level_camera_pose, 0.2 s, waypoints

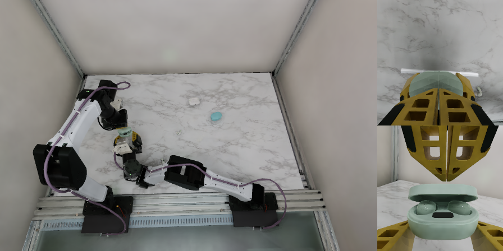R -269 838 429, -19 -13 97, 97 -17 17, 57. L -276 785 442, 13 98 12, 97 -15 16, 1. Camera 938, 1 87 50, 100 -1 0
R433710357481487597597483517057 L431696360513598512597485516001

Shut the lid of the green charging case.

R433710357480488597597482517016 L430697360512598514597486517002
